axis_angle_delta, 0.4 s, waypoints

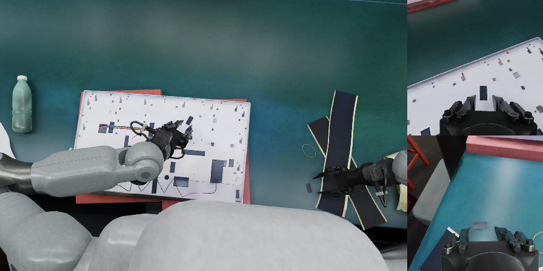R 218 -378 37, -16 49 -86, 95 31 0, 48. L 370 79 103, 60 -26 -76, -43 -90 -3, 32. Camera 115 -2 1073, 22 2 -97, 9 -100 0

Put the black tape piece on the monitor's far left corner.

right position: 0.0 0.0 0.0; rotation: 0.59 -0.13 -0.80 0.1; gripper: 4.8
left position: 1.1 -0.4 -1.4; rotation: 0.19 -0.22 -0.96 0.6; gripper: 3.2
